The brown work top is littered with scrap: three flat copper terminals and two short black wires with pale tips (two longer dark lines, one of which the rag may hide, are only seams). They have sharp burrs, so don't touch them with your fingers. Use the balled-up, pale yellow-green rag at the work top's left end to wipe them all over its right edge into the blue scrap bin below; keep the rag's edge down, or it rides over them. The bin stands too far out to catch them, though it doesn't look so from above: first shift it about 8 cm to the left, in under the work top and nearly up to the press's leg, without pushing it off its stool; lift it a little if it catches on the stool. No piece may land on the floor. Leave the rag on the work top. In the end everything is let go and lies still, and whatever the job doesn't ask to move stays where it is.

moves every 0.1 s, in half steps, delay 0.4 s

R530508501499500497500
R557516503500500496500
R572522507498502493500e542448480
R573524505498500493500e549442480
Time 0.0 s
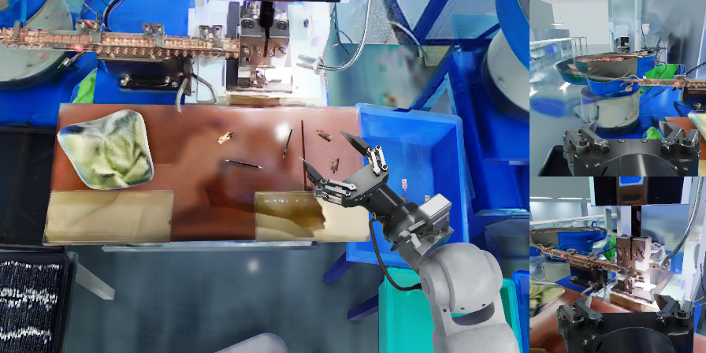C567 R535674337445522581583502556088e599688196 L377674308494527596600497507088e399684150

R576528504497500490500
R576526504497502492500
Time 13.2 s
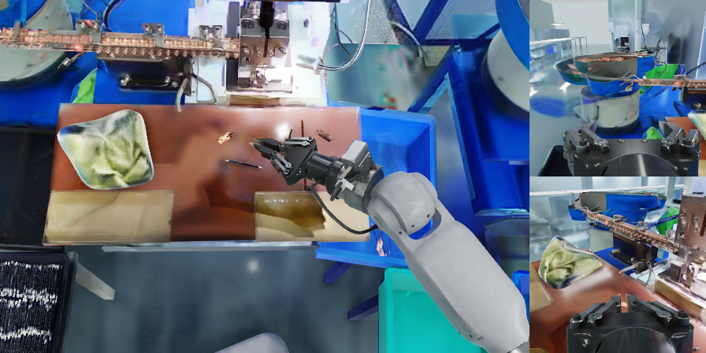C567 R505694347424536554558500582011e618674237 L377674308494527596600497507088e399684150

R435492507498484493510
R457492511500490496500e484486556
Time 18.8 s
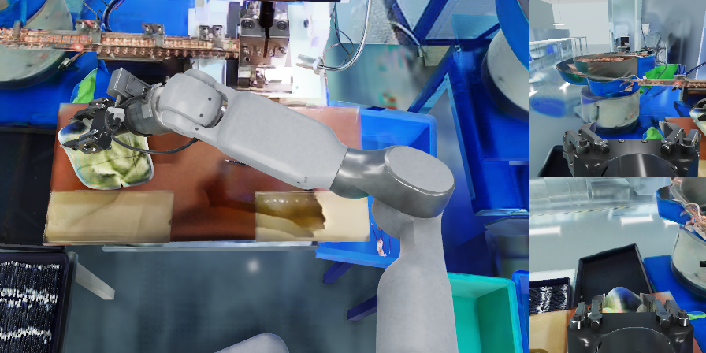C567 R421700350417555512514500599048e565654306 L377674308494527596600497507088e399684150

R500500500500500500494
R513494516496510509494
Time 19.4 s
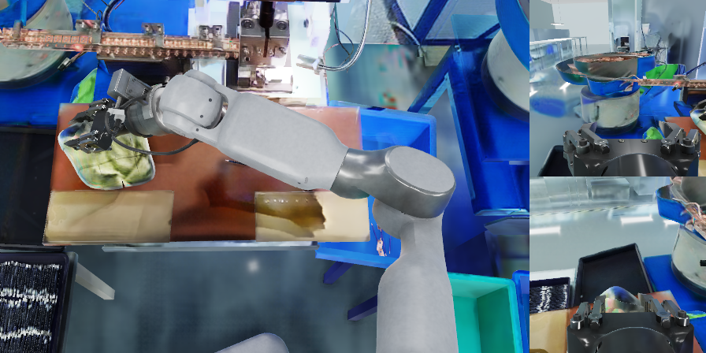C567 R421700350417555512514500599044e565654305 L377674308494527596600497507088e399684150

R532484538496524522500e534516479
R540490535496522516500
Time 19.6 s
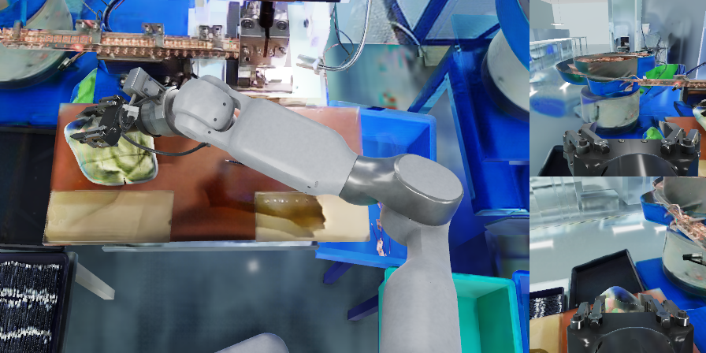C567 R424699355414548519524504597044e569658303 L377674308494527596600497507088e399684150

R544492530495520513500
R547488529499516508500
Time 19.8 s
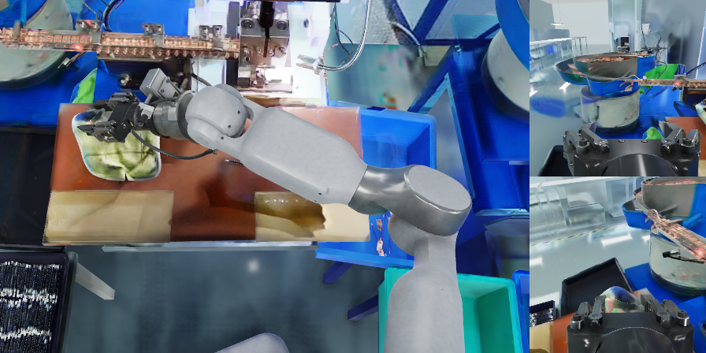C567 R427697359413542526532509594044e573661300 L377674308494527596600497507088e399684150

R543494521501512503500
R534494518502510501500
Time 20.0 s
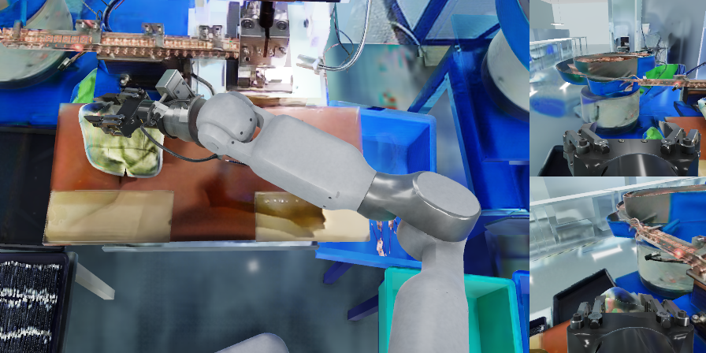C567 R431696363413536533540513591044e577663298 L377674308494527596600497507088e399684150

R518494509
R514494508500504500500
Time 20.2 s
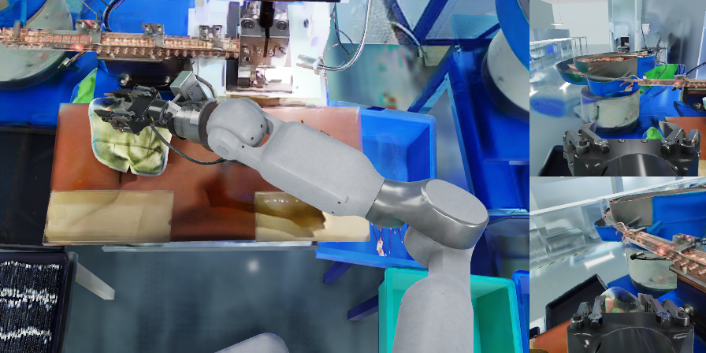C567 R436695366414533538545516588044e580664296 L377674308494527596600497507088e399684150

R518494509499506502500
R520496510
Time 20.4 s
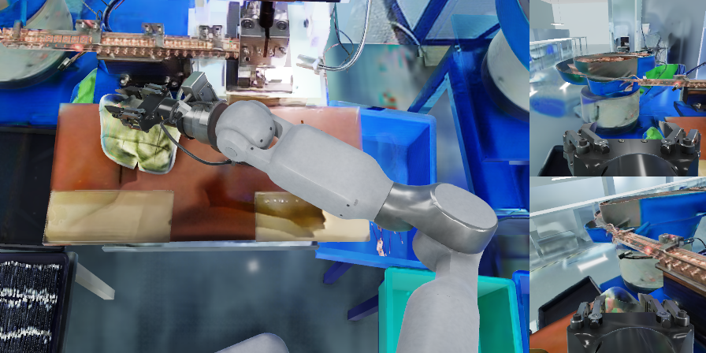C567 R440695368415533542549516586044e583664294 L377674308494527596600497507088e399684150

R517498507500504500500
R514496508
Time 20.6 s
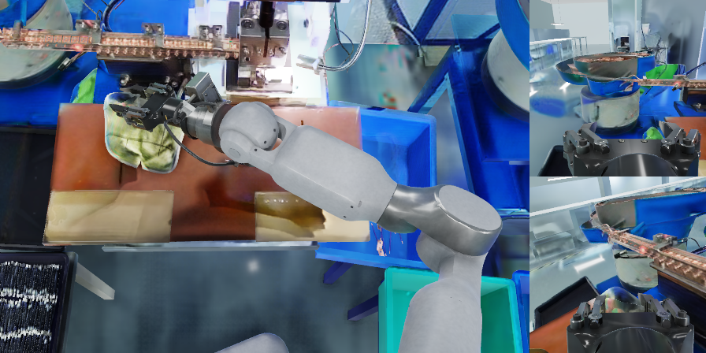C567 R441695369416533543550516585044e584664294 L377674308494527596600497507088e399684150

R512494507500504500500
R514496508
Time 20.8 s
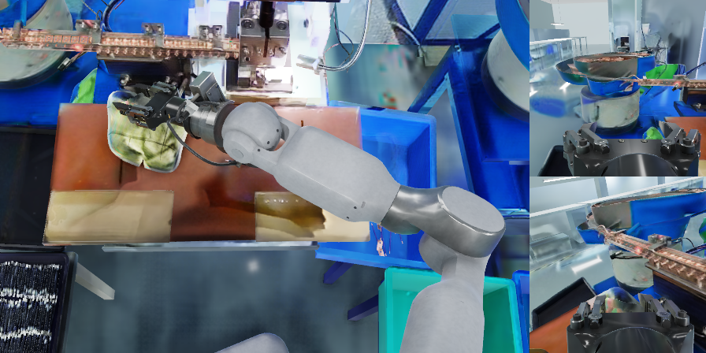C567 R443695370417533545552516584044e585664293 L377674308494527596600497507088e399684150

R510496506502504501500
R507496505
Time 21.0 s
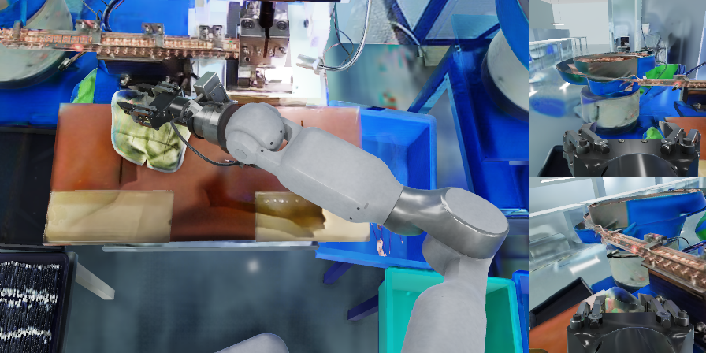C567 R445695371417533546553516583044e586664293 L377674308494527596600497507088e399684150

R502496501
R501494503
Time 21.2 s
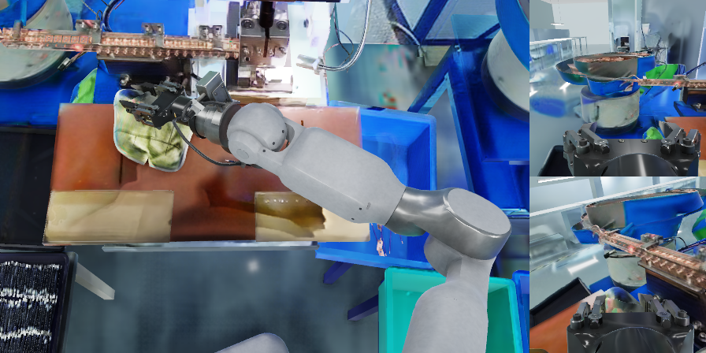C567 R446695371418533547554516583044e587663292 L377674308494527596600497507088e399684150

R501496503
R501496503
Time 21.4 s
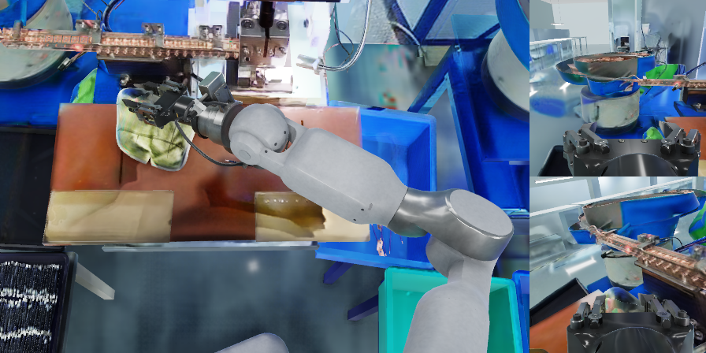C567 R447695372419533548555516582044e588663292 L377674308494527596600497507088e399684150

R501496503
hold
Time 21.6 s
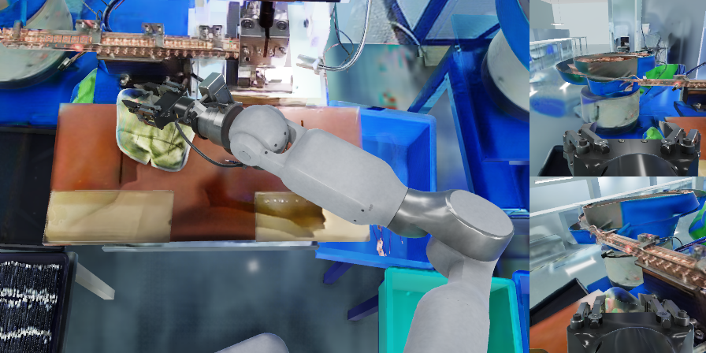C567 R447695372419533548555516582044e588664292 L377674308494527596600497507088e399684150

hold
hold
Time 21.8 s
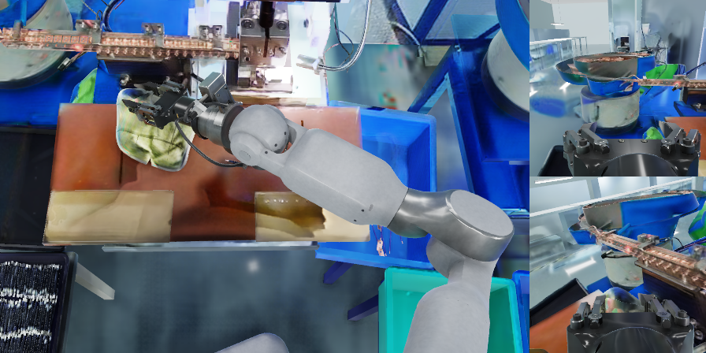C567 R447695372419533548555516582044e588664292 L377674308494527596600497507088e399684150

hold
hold
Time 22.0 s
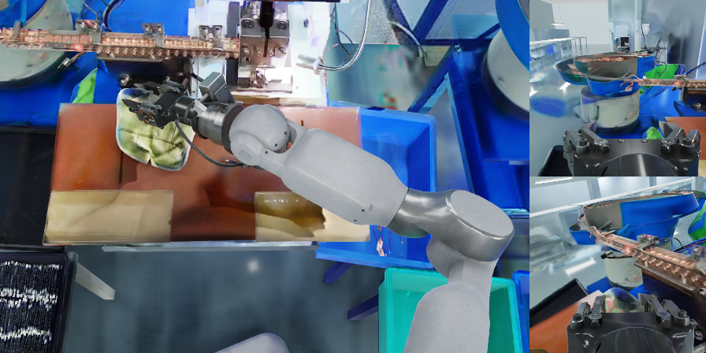C567 R447695372419533548555516582044e588664292 L377674308494527596600497507088e399684150

hold
hold
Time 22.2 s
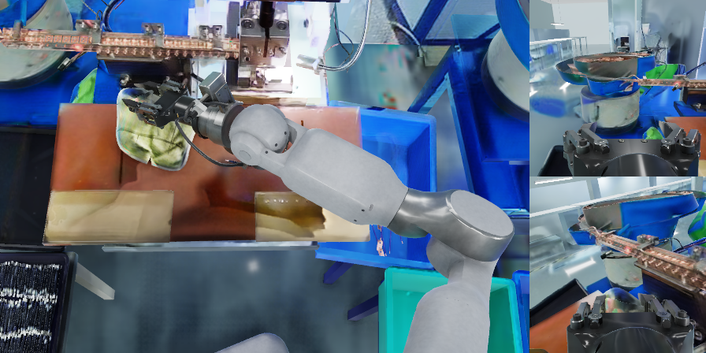C567 R447695372419533548555516582044e588664292 L377674308494527596600497507088e399684150

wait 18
R525500503
R547500506500502500500
R538504507
R526504500498502499500
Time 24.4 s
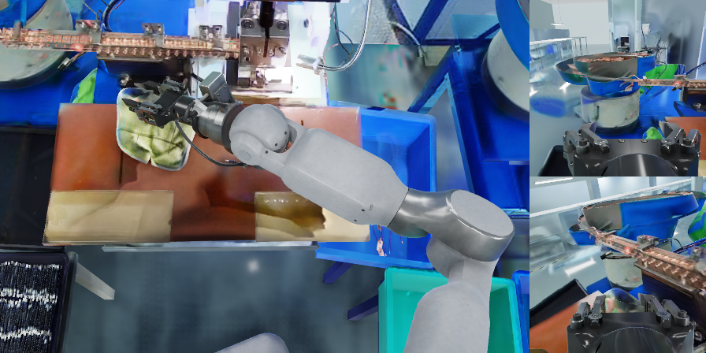C567 R447694372419533548555516582044e588663292 L377674308494527596600497507088e399684150

R528502500497504501500
R533502504
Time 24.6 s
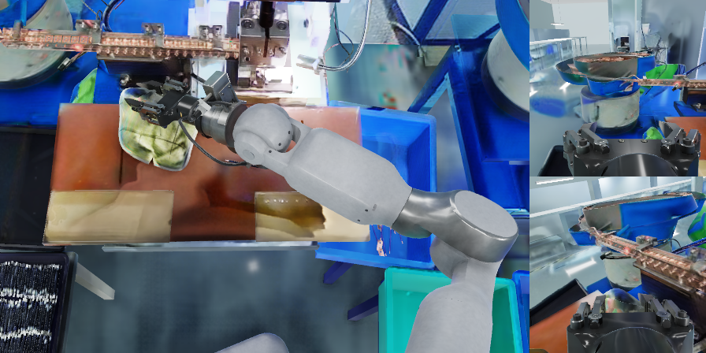C567 R450694373419532549555515582044e590663291 L377674308494527596600497507088e399684150

R520504499
R516502498500502500500
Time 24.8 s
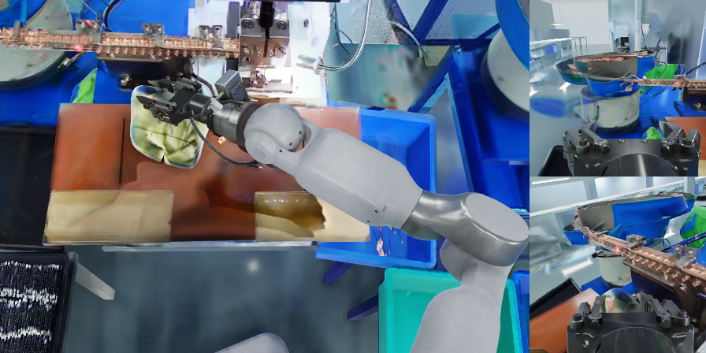C567 R454694373420533550556515581044e593662290 L377674308494527596600497507088e399684150

R517502496
R515504495500504500500
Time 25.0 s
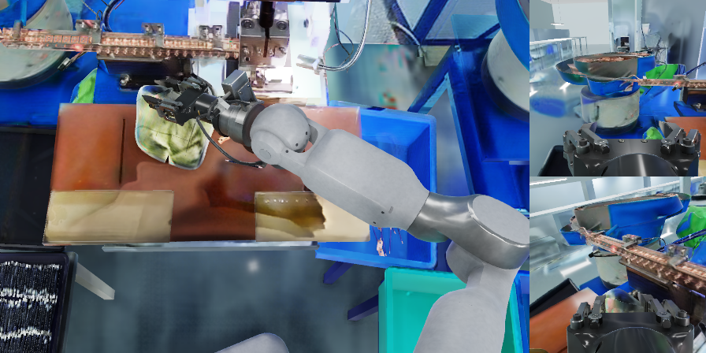C567 R457694374420533551557516580044e594661289 L377674308494527596600497507088e399684150

R515502495e510508487
R511502494
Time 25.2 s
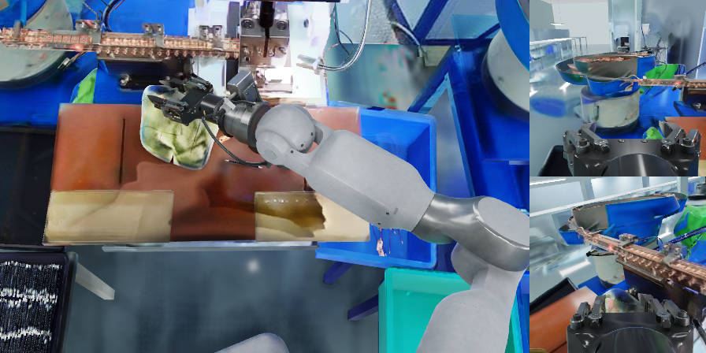C567 R459694374421533551558516580044e596660288 L377674308494527596600497507088e399684150

R514504497498502499500
R512504496
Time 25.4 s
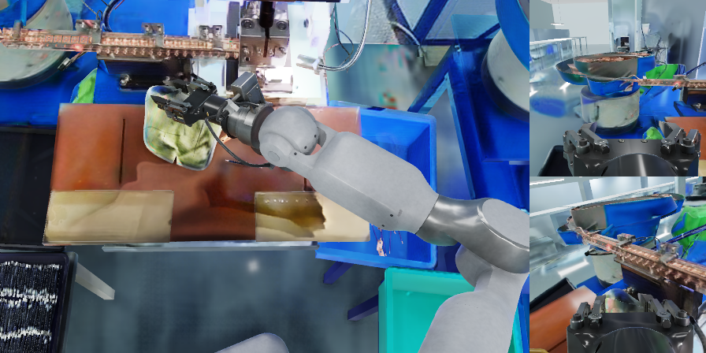C567 R461694374421533552559515579044e597660287 L377674308494527596600497507088e399684150

R506504496
R501504496
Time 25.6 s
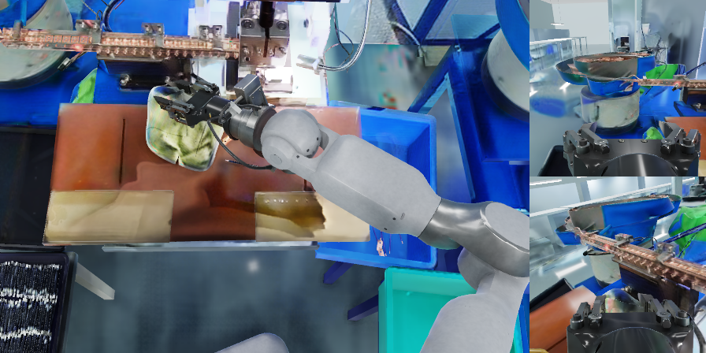C567 R463694374422532553560515579044e598661286 L377674308494527596600497507088e399684150

R499504497
hold
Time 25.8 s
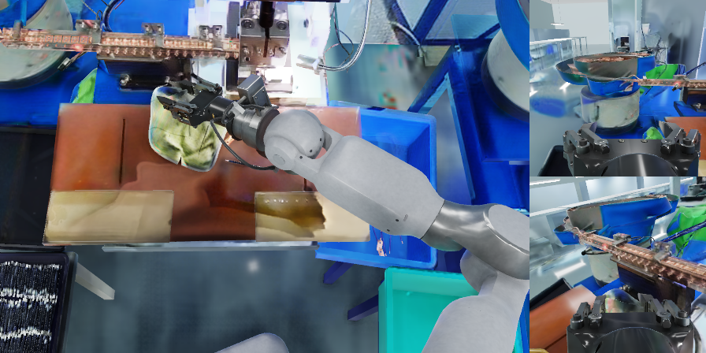C567 R464694374422533553560515578044e599661285 L377674308494527596600497507088e399684150

hold
hold
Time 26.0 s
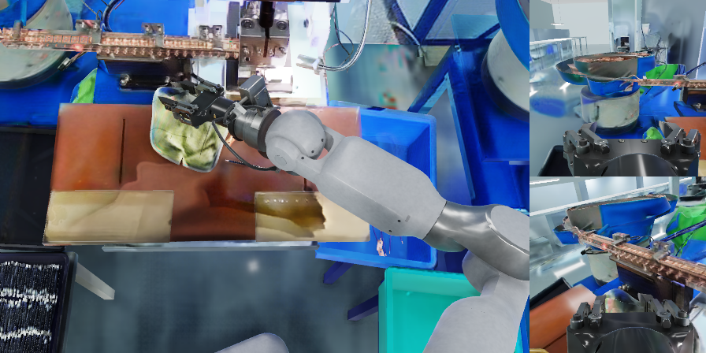C567 R464694373422533554560515578044e599660285 L377674308494527596600497507088e399684150

R519502495499498502500
R540502492499494502500
R553502486500492500500
R554500478501490498500
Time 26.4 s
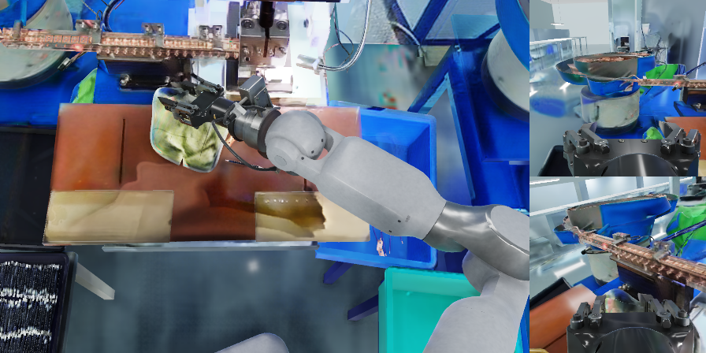C567 R464694373422533553560515578044e600660285 L377674308494527596600497507088e399684150

R556502477501492498500
R560500483
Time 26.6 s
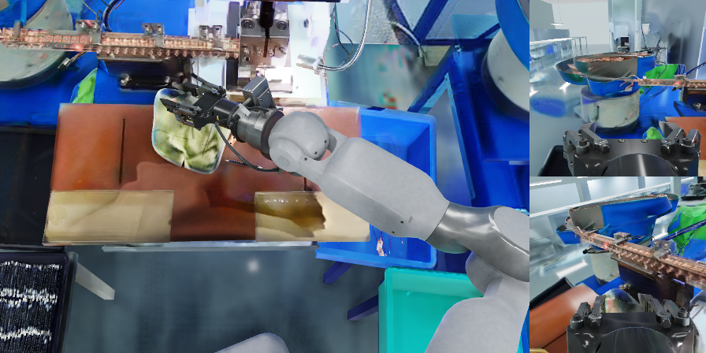C567 R467694372421532552559516579044e601659284 L377674308494527596600497507088e399684150

R562502479500492500500
R562500475500488500500
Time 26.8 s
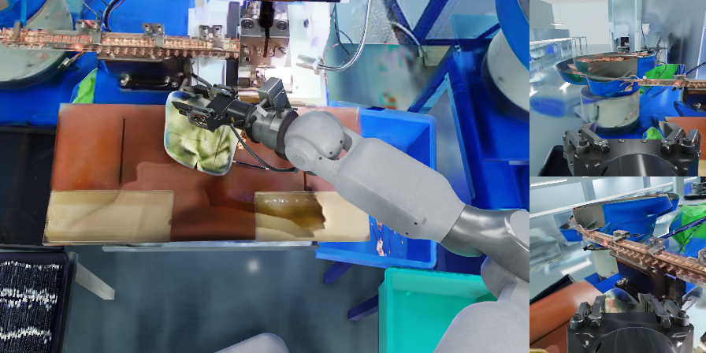C567 R471694371420532550557516581044e605657282 L377674308494527596600497507088e399684150

R566502474500482500500e531476469
R566502470500476500500e523480475
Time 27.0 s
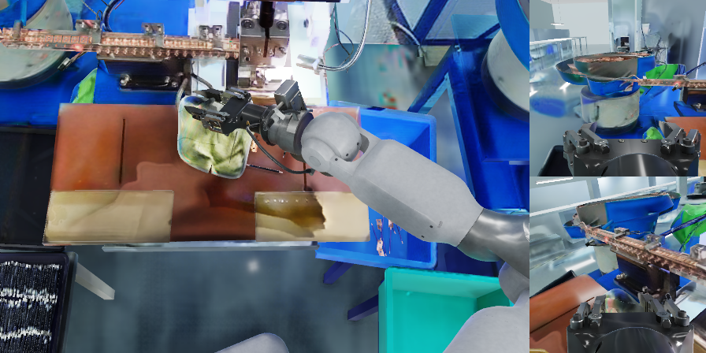C567 R478694368418533548554516582044e610653278 L377674308494527596600497507088e399684150

R571504479501478498500
R572504481501478498500
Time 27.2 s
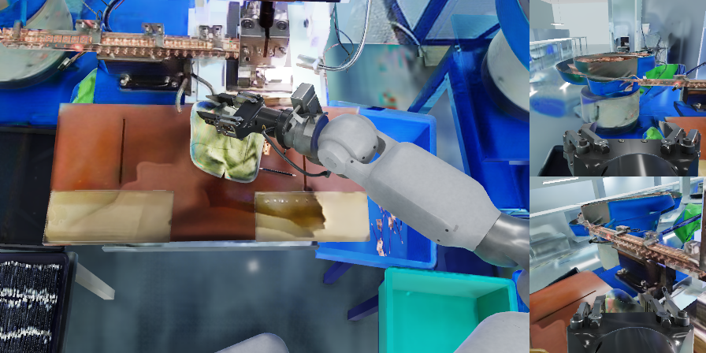C567 R484694365416532544551516585044e614650275 L377674308494527596600497507088e399684150

R574504493500488500500
R580506506
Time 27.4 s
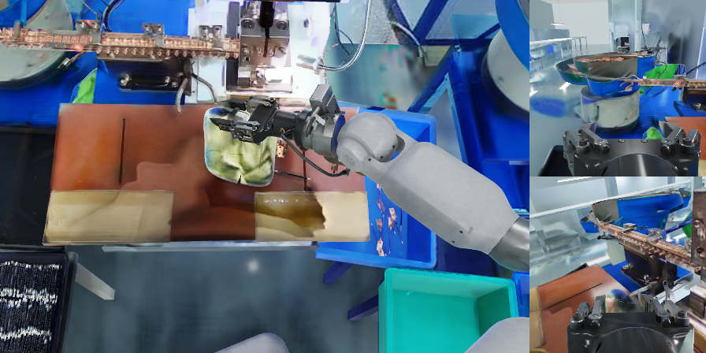C567 R490694361413532537543516589044e617647272 L377674308494527596600497507088e399684150

R548506504
R546506503
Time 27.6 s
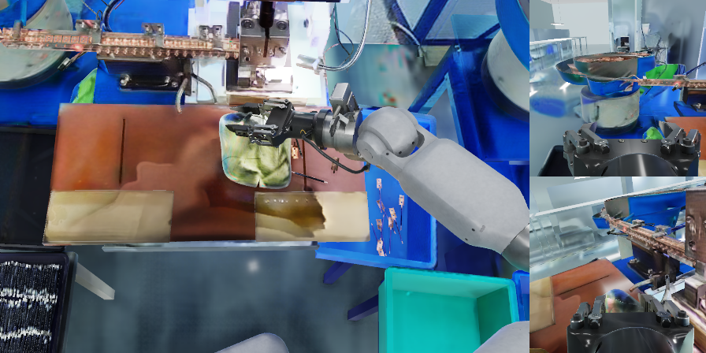C567 R497694358410532529535516592044e619644270 L377674308494527596600497507088e399684150

R560502500
R581506506
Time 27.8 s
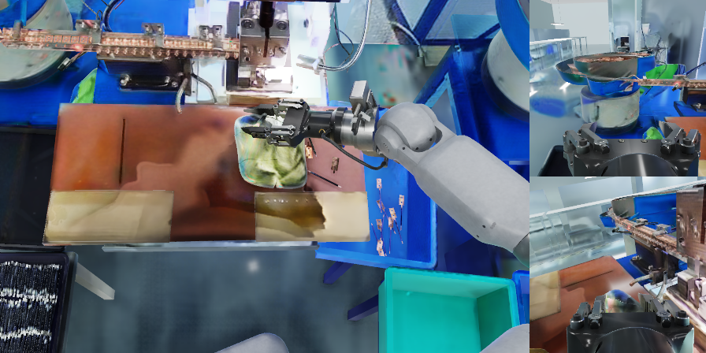C567 R505694358409532526532516593044e620642269 L377674308494527596600497507088e399684150

R578506505
R551508503
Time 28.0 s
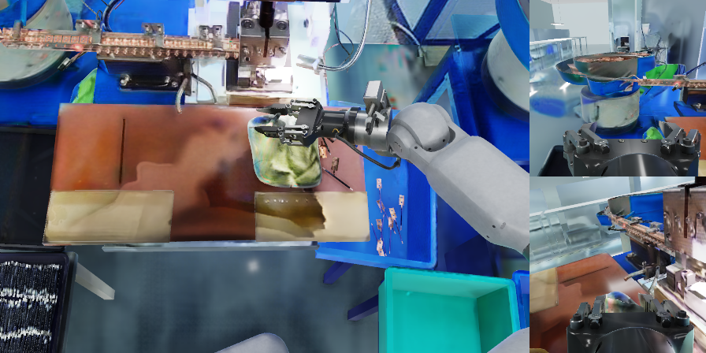C567 R509694358409532526532516593044e622640267 L377674308494527596600497507088e399684150

R552506504
R563504499
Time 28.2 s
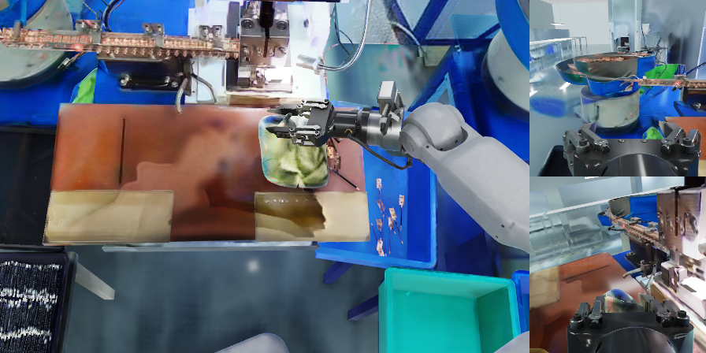C567 R516694358409532526532516593044e623638266 L377674308494527596600497507088e399684150

R561506505
R559506504
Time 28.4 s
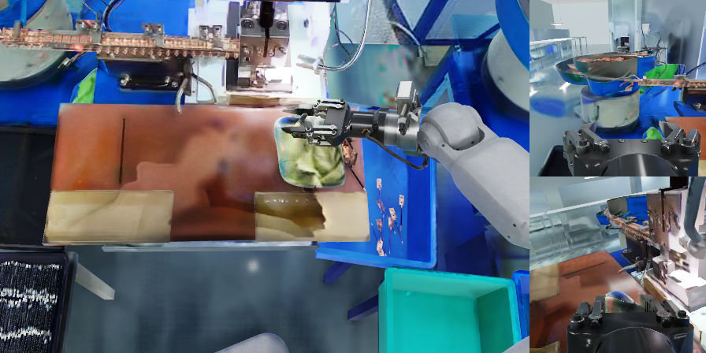C567 R523694359409532526532516593044e624636264 L377674308494527596600497507088e399684150

R566504500
R552506504
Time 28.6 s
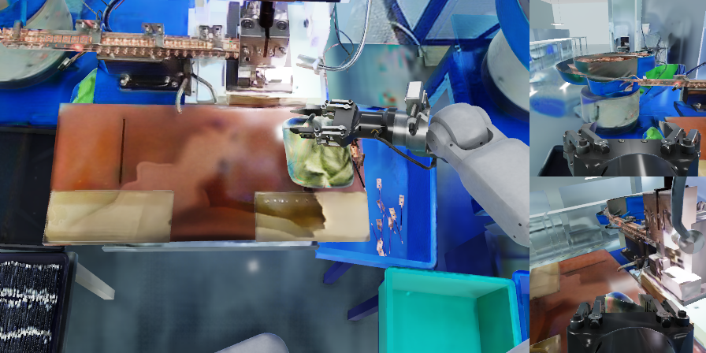C567 R527694358409531526532516594044e625634263 L377674308494527596600497507088e399684150

R550502505500504496500
R561496503501504496500
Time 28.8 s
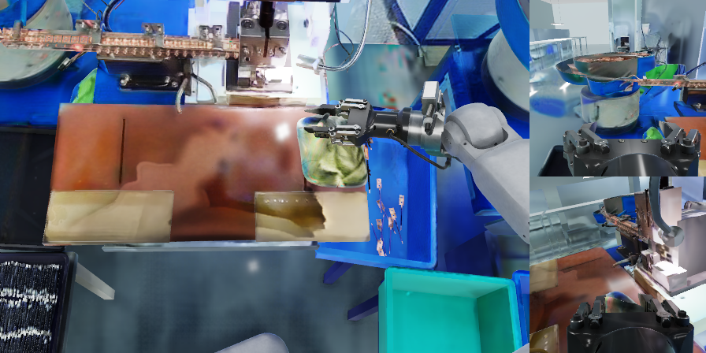C567 R533694359409532526532516593044e625633262 L377674308494527596600497507088e399684150

R562496507
R560498506501504496500
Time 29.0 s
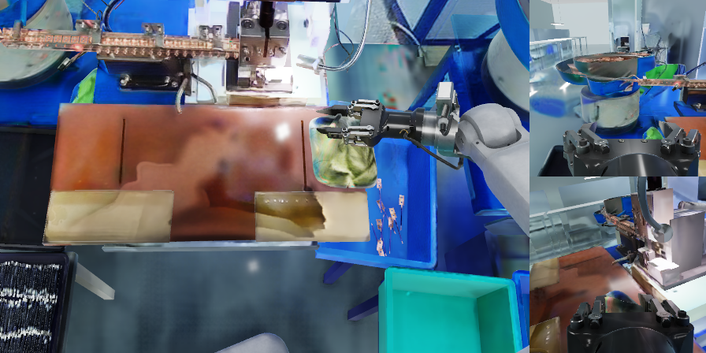C567 R539694359409532526532516593044e626632262 L377674308494527596600497507088e399684150

R562494507501506496500
R565492509501508496500
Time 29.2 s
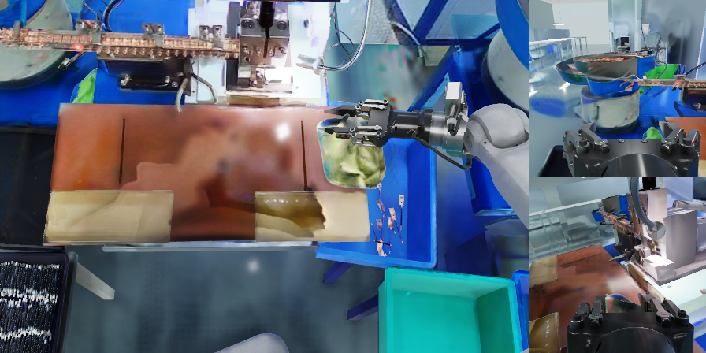C567 R544693359409533527533515593044e626630261 L377674308494527596600497507088e399684150

R537498504
R530500501501502498500
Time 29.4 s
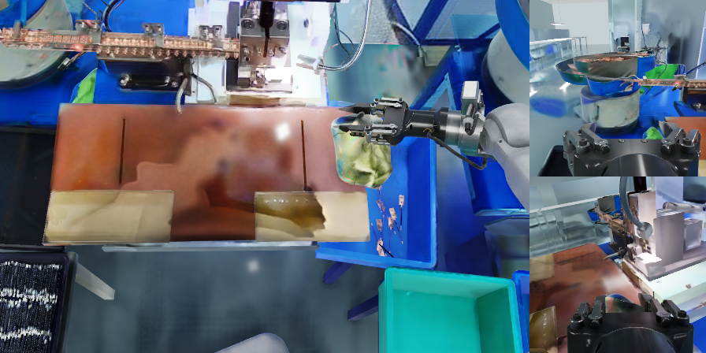C567 R550693360410533528534514593044e627628260 L377674308494527596600497507088e399684150

R530498501
R535498505501502498500
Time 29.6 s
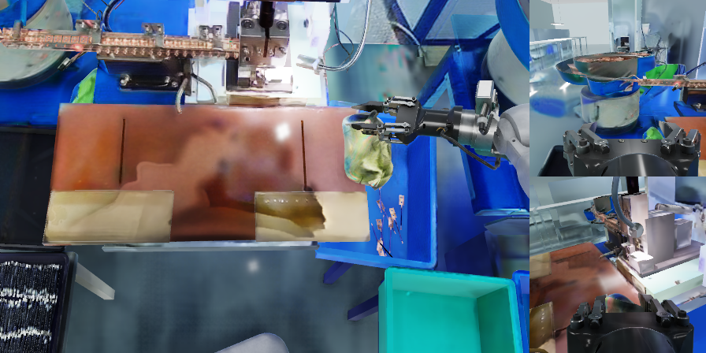C567 R555692361411534530536513592044e627627259 L377674308494527596600497507088e399684150

R528496505503504499500
R523496503
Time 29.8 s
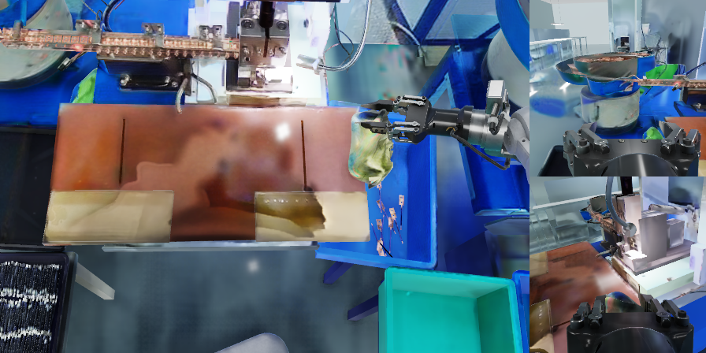C567 R560691361412534532538513592044e627626258 L377674308494527596600497507088e399684150

R519500501
R514500501501502498500
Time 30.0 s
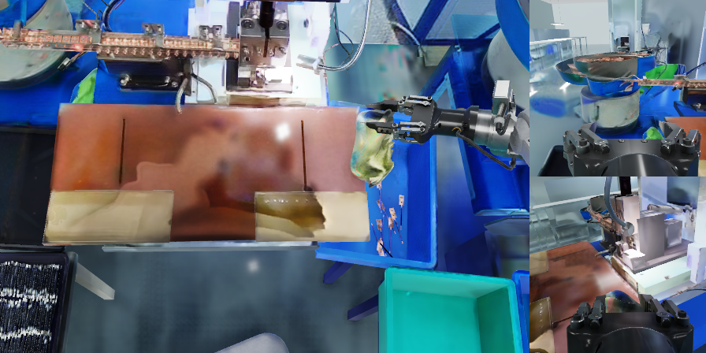C567 R563691361412535532538512592044e627625258 L377674308494527596600497507088e399684150

R514498501
R515498500
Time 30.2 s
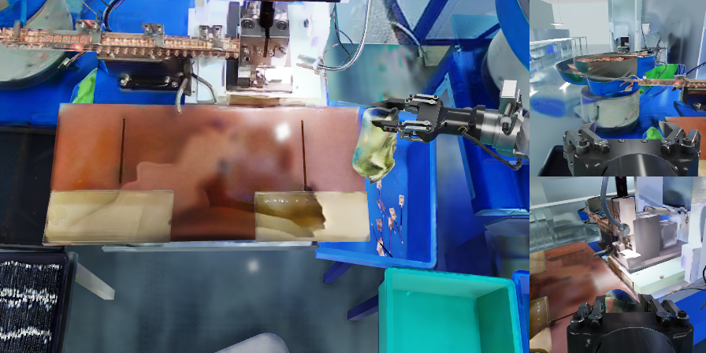C567 R565690362412534534539511591044e628625258 L377674308494527596600497507088e399684150

R513500501
R508500501
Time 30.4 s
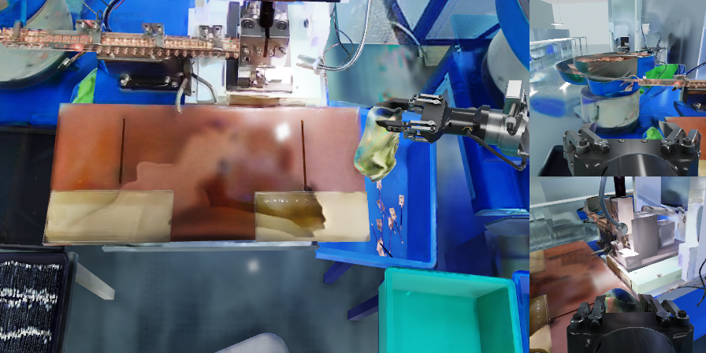C567 R567690362413535534540511591044e628624258 L377674308494527596600497507088e399684150

hold
hold
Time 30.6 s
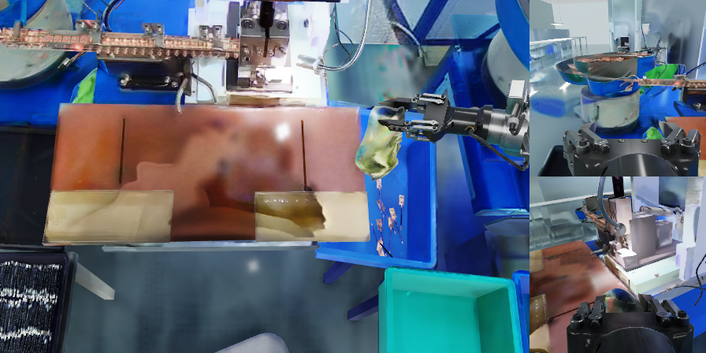C567 R568690362413535535540511591044e628624257 L377674308494527596600497507088e399684150

hold
hold
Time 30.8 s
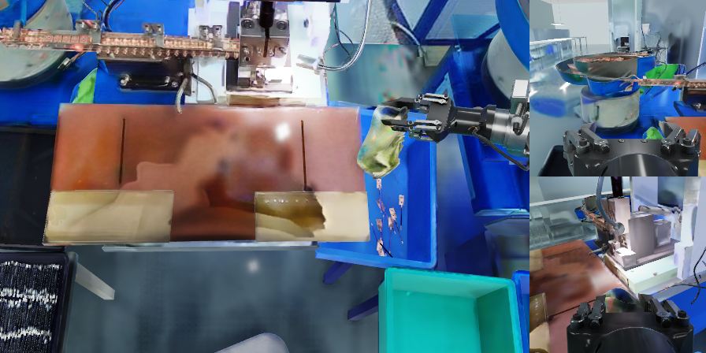C567 R569690362413535535541510591044e628624257 L377674308494527596600497507088e399684150

hold
hold
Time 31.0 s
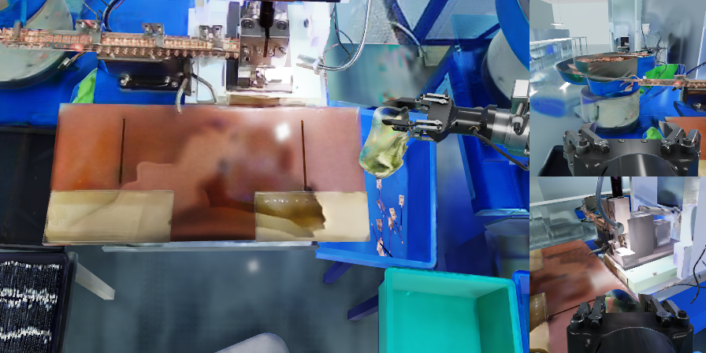C567 R569690362413535535541510591044e628624257 L377674308494527596600497507088e399684150

hold
hold
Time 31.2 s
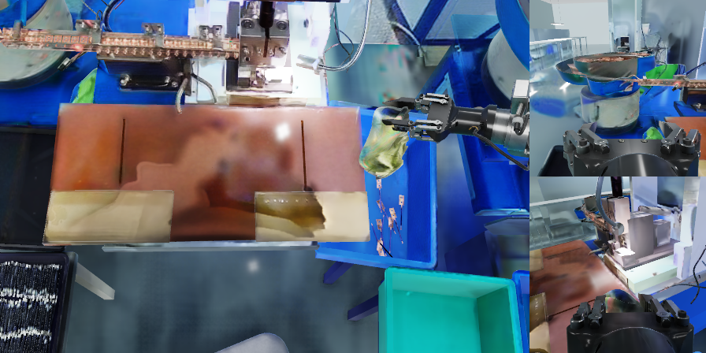C567 R569690362413535535541510591044e628624257 L377674308494527596600497507088e399684150

hold
R471494497501502503500
